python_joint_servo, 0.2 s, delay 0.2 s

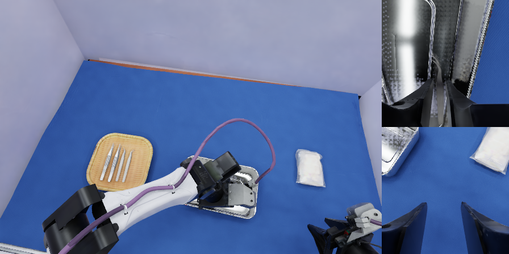R joints -30 48 33 -35 -46 -39, 237 -316 142, 74 40 -54, 47 -88 0, 44. L joints -49 123 89 -39 19 34, 263 -51 20, -8 -42 -91, -99 -6 11, 16. Camera 143 -1 749, 45 7 -89, 17 -99 0
right.servo_j([-0.520, 0.831, 0.584, -0.606, -0.800, -0.685])
right.gripper.move(0.044)
left.servo_j([-0.849, 2.147, 1.545, -0.680, 0.336, 0.588])
left.gripper.move(0.016)

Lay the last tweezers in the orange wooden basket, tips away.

right.gripper.move(0.043)
left.servo_j([-0.849, 2.150, 1.548, -0.681, 0.338, 0.588])
left.gripper.move(0.000)
